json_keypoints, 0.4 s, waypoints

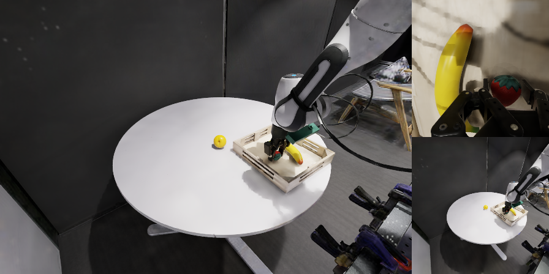R 579 -66 21, 0 0 -100, 8 100 0, 51. Camera 209 537 588, 68 -46 -57, -58 -81 -4
{"arm": {"points": [578.5, -66.6, 141.4, 576.3, -101.2, 21.2, 581.9, -30.9, 21.5]}}

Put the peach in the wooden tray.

{"arm": {"points": [580.7, -64.8, 141.4, 577.3, -107.8, 21.4, 583.2, -21.3, 21.5]}}
